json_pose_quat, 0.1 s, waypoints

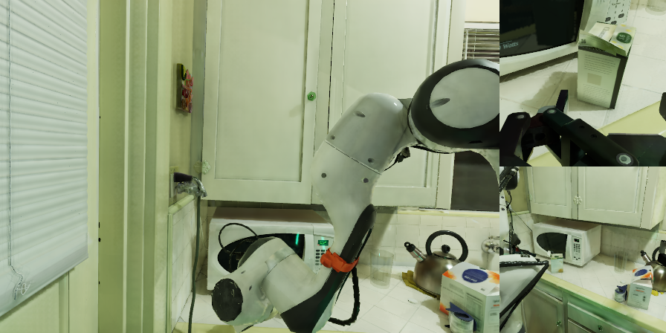R 520 102 115, 54 -73 -41, -80 -59 0, 89. Camera -86 509 516, 91 -42 -5, -41 -91 4
{"arm": {"position": [0.520, 0.102, 0.115], "rotation": [0.242, 0.750, -0.379, 0.485], "gripper": 0.089}}

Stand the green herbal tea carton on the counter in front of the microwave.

{"done": true}
